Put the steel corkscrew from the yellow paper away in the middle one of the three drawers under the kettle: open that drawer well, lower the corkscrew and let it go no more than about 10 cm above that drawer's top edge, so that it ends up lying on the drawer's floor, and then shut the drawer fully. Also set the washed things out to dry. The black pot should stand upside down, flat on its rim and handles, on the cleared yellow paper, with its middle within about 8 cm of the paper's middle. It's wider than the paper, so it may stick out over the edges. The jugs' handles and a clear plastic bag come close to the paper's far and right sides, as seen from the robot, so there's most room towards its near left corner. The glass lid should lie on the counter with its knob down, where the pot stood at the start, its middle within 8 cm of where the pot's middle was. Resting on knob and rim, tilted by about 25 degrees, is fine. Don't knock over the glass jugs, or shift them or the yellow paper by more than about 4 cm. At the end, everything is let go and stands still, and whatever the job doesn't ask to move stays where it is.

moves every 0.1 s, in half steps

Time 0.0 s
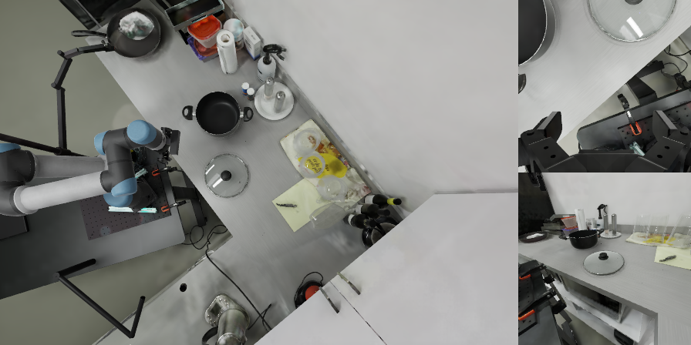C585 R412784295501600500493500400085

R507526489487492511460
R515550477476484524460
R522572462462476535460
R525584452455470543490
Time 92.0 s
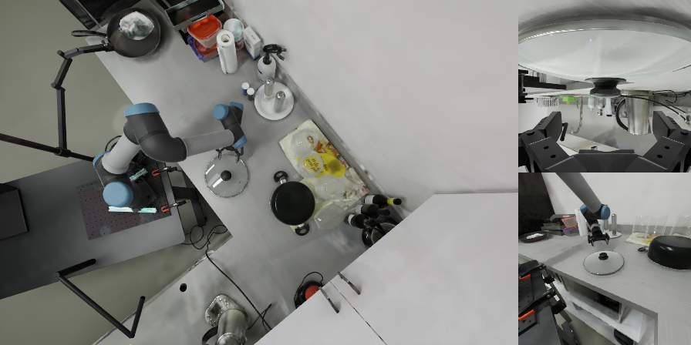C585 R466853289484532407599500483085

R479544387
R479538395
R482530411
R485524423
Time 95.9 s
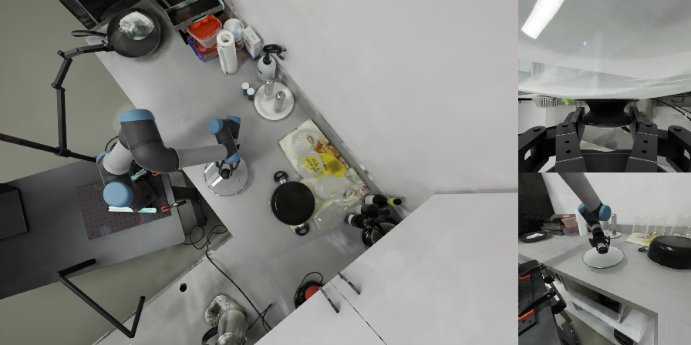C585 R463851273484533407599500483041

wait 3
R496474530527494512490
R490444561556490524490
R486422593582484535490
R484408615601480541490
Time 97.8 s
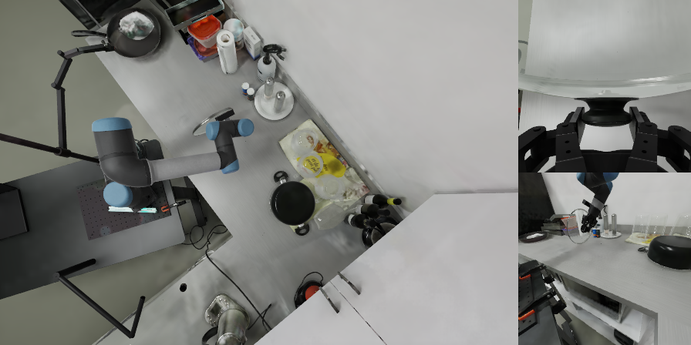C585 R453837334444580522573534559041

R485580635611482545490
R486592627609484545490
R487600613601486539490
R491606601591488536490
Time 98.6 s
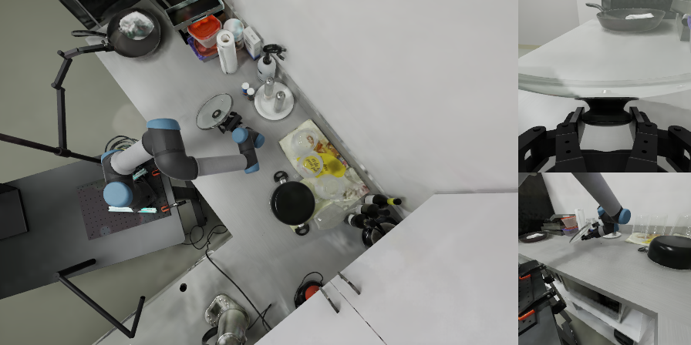C585 R450858357423531555559502581041

R497566514512498505490
R498556506506500504490
R498546504
R498540502
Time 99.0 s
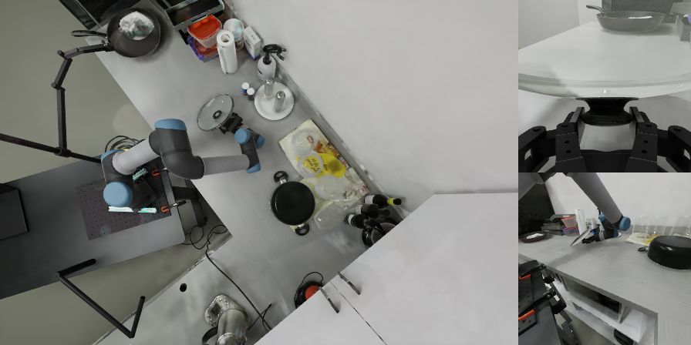C585 R450865359422528556558500581041

R498530500
R498522500
R500514500
R500510500
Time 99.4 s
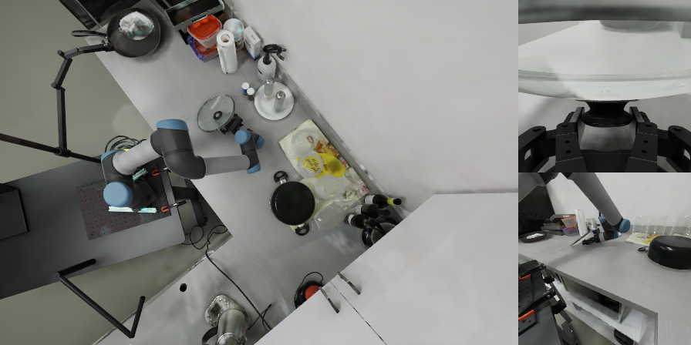C585 R450867359422527556558500581042

R500508500
R500506500
R500504500
hold
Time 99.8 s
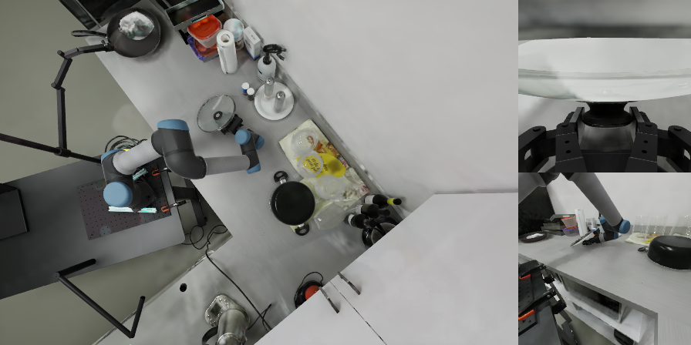C585 R449868359422527556558500581042

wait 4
R500500500
R500502500
R500502500500500500540
R500502500500500500540
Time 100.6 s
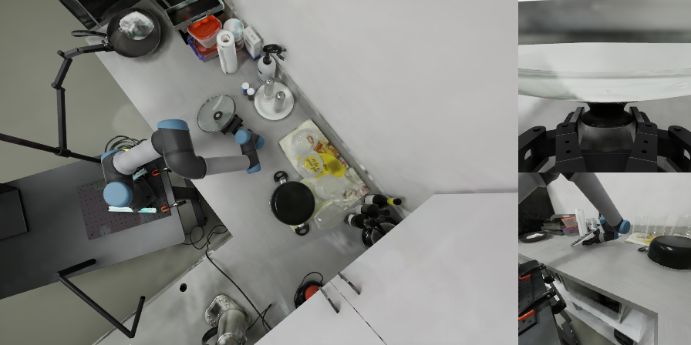C585 R449868359422527556558500581042

R500502500500500500540
R500502500500500500540
R500502500500500500540
R500502500500500500528
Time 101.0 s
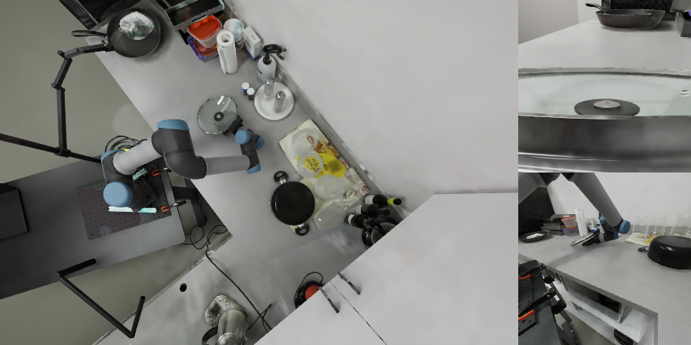C585 R449869359422527556558500581077

R500502500500500500512
hold
hold
hold
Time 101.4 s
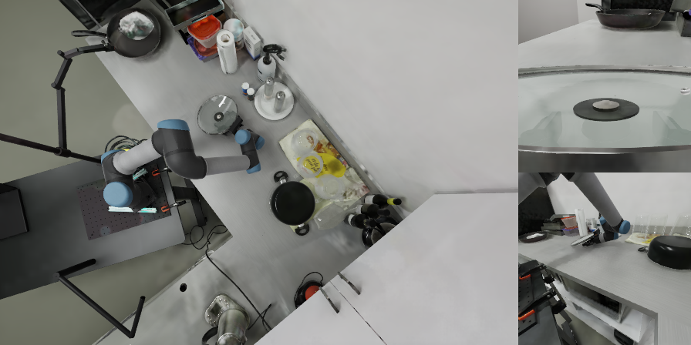C585 R450869359422527556558500581085

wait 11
R513500489
R527500480
R540500469
R550498463
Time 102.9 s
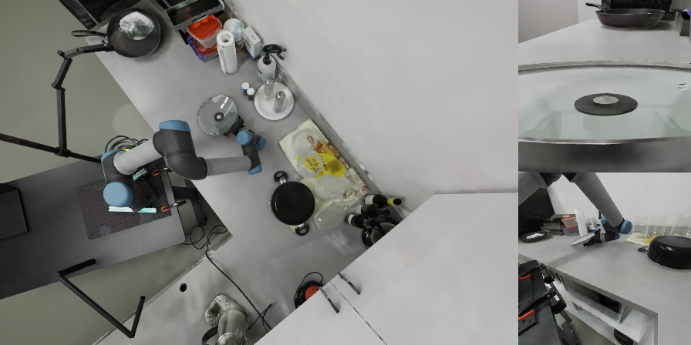C585 R452869357422527556558500581085

R561498456
R569496449
R578494443
R588494436
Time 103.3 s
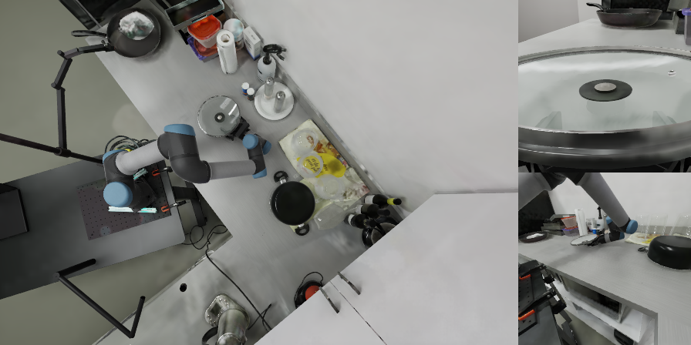C585 R460868351422527556558500581085

R592480434
R592468432
R586438436
R578414441
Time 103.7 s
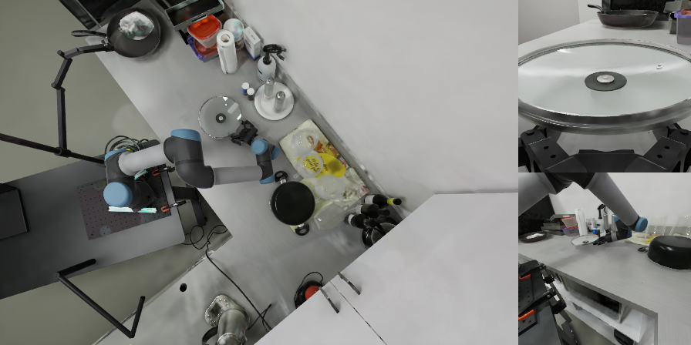C585 R471865344422527556558500581085

R571384447
R563362452
R546386465
R530416476
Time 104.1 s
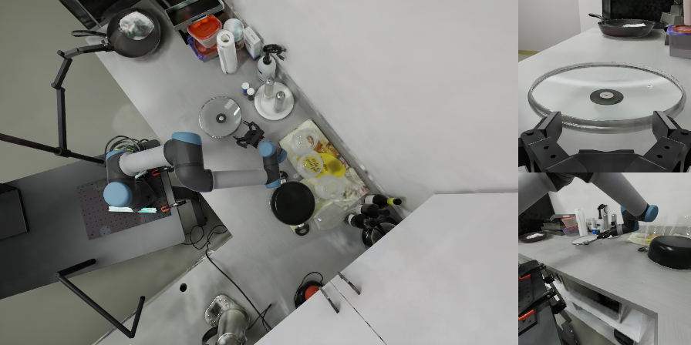C585 R478851338422527556558500581085

R517448485
R509470491
R506482496
R504488498
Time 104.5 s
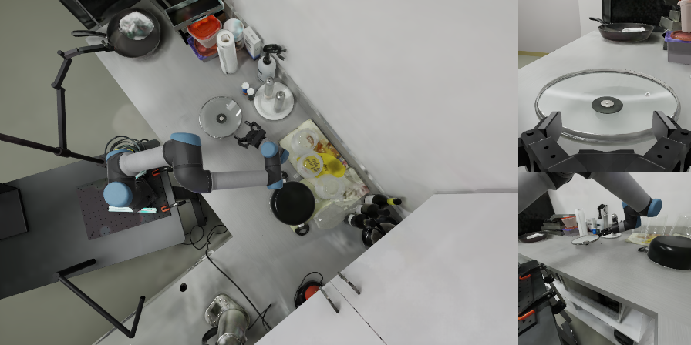C585 R480847337422527556558500581085

R502494498
hold
hold
R498504500
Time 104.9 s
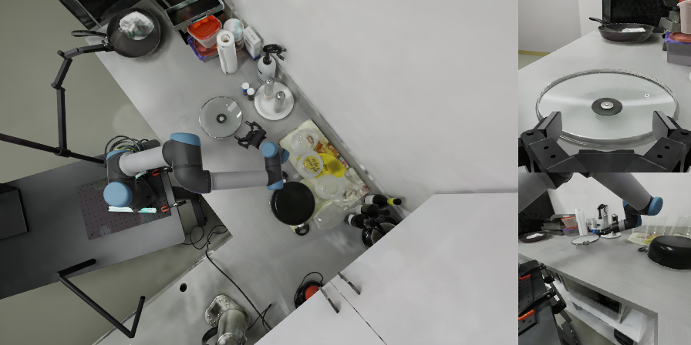C585 R480846337422527556558500581085

R498506502
R498506502
R498504502
R498504502
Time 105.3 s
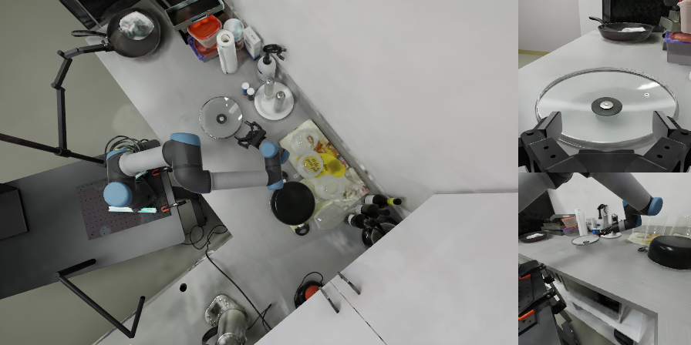C585 R480846337422527556558499581085

hold
hold
hold
hold
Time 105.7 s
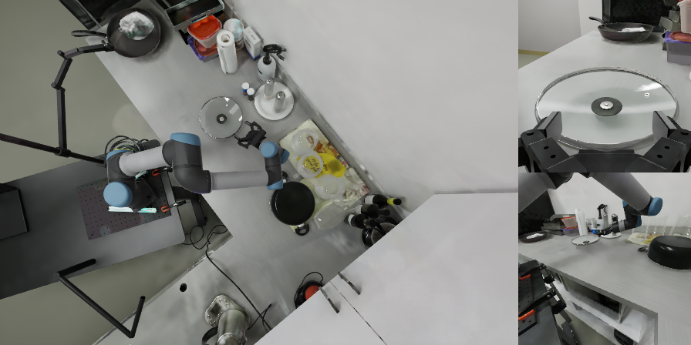C585 R480846337422527556558499581085

hold
hold
hold
hold
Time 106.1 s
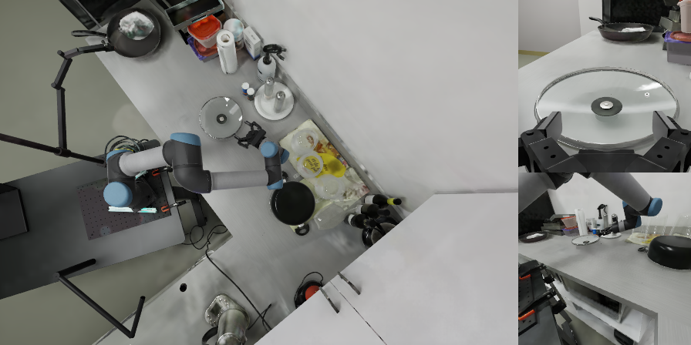C585 R480846337422527556558500581085

hold
hold
hold
hold
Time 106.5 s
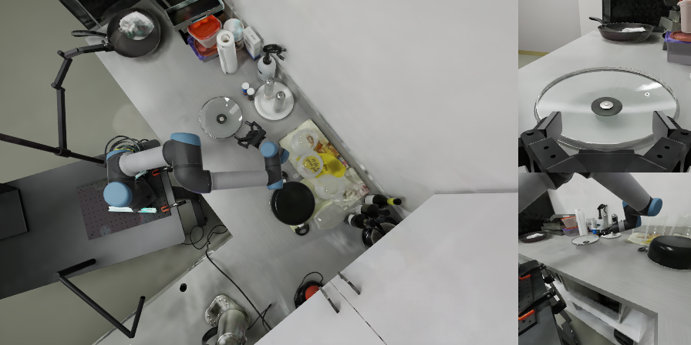C585 R480846337422527556558500581085

done
